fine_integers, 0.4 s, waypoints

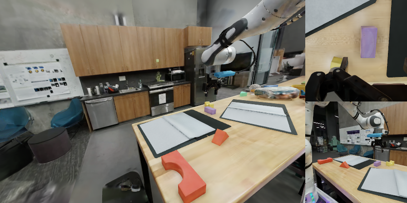R 542 -263 137, 0 0 -100, 25 97 0, 84. Camera 152 499 369, 81 -51 -30, -56 -82 -10
54246,-26331,13651,-3945,-31142,-32,8382

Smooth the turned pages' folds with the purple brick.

done
